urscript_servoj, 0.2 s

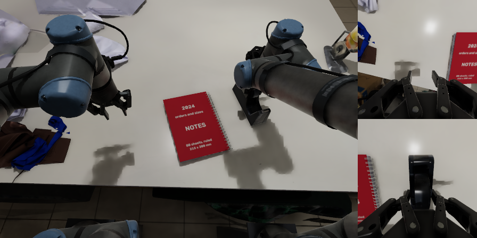R joints -76 -109 -107 -54 90 -3, 568 -301 77, -1 0 -100, 29 -96 0, 56. L joints -82 -79 -120 -73 90 -10, 391 220 195, -4 -1 -100, 28 -96 0, 53. Camera 87 4 744, 47 1 -88, 2 -100 0
servoj([-1.3210, -1.9079, -1.8665, -0.9512, 1.5722, -0.0584]) # right
rq_move(92) # right
servoj([-1.4375, -1.3769, -2.0959, -1.2786, 1.5663, -0.1664]) # left
rq_move(100) # left

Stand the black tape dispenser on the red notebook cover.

servoj([-1.3210, -1.8669, -1.8335, -1.0157, 1.5734, -0.0583]) # right
rq_move(211) # right
rq_move(97) # left
